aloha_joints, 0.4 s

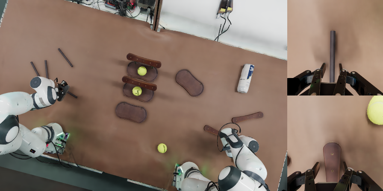R joints -1 13 -26 -157 29 168 44, 319 -736 15, 0 0 -100, -99 14 0, 62. L joints -20 5 15 -166 -36 169 135, 316 536 17, -3 -9 -100, -97 25 0, 37. Camera 367 -64 1436, 6 1 -100, 28 -96 1
[-0.341, 0.094, 0.268, -2.889, -0.621, 2.949, 2.359, 0.43, -0.014, 0.221, -0.459, -2.739, 0.510, 2.924, 0.776, 0.73]

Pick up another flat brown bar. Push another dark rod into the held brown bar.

[-0.341, 0.094, 0.268, -2.889, -0.621, 2.949, 2.359, 0.43, -0.012, 0.212, -0.463, -2.749, 0.505, 2.920, 0.778, 0.73]
